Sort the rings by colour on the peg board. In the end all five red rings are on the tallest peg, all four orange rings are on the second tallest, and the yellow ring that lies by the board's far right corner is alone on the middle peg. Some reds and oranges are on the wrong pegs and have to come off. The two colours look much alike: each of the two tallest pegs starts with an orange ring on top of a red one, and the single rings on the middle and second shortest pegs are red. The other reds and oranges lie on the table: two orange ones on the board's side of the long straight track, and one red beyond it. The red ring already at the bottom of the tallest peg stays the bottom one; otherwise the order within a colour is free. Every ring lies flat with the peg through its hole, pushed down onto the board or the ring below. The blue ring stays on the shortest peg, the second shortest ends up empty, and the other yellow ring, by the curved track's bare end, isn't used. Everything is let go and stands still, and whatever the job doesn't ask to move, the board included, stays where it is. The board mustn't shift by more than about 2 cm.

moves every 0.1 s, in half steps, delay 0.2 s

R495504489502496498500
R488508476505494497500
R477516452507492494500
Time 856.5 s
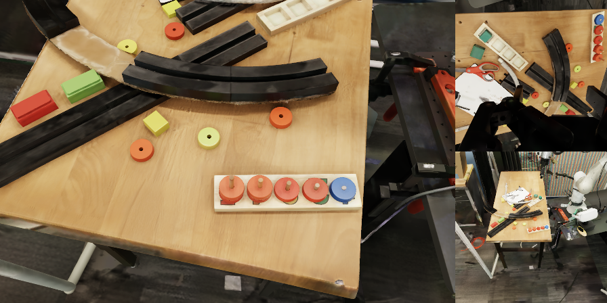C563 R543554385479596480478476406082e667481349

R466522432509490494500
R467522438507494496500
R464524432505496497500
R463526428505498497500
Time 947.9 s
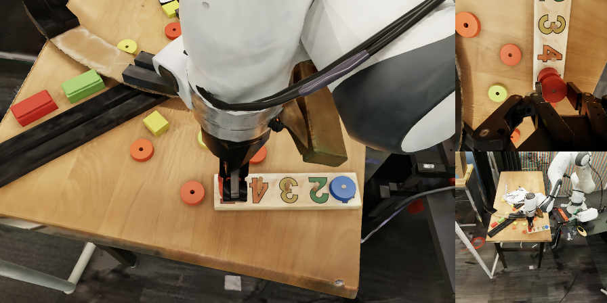C563 R499623302500600499501499400035e586484334

R502512502
R502508502
R500504502
hold
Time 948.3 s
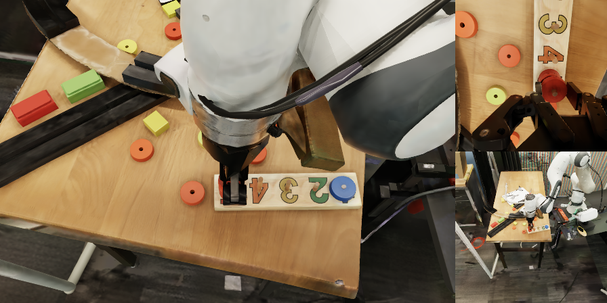C563 R499625302500600499501499400035e585485334

hold
hold
hold
hold
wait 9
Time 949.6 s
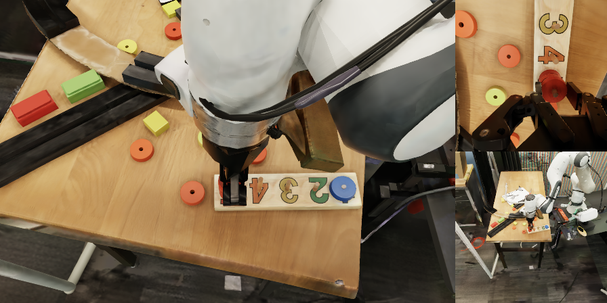C563 R499626302500600499501499400035e584485334

hold
hold
hold
hold
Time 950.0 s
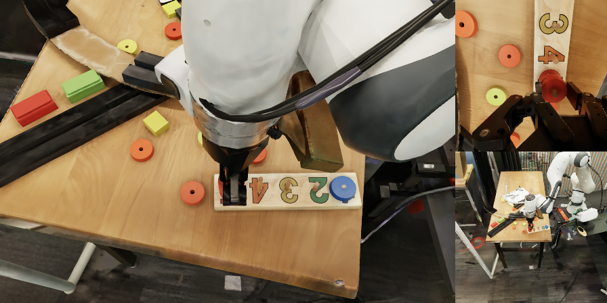C563 R499626302500600500501500400035e584485334

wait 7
R502500502500500500519
R502500502500500500519
R502500502500500500519
R504500501500500500510
hold
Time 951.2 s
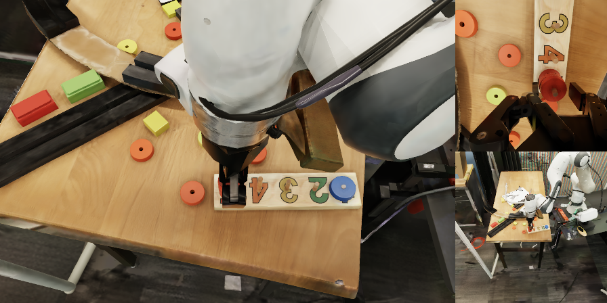C563 R499625302500600500501500400047e585485334

hold
hold
hold
hold
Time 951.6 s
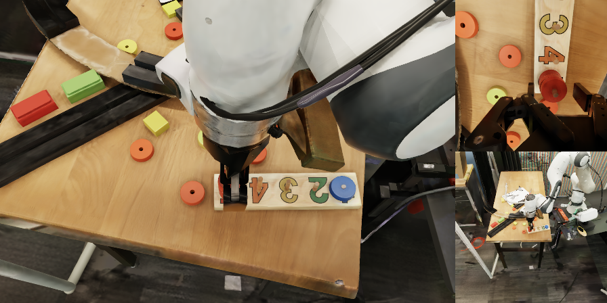C563 R500625303500600500501500400053e585485334

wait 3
R498488498
R498474498
R477466499
R460462497
R440488497
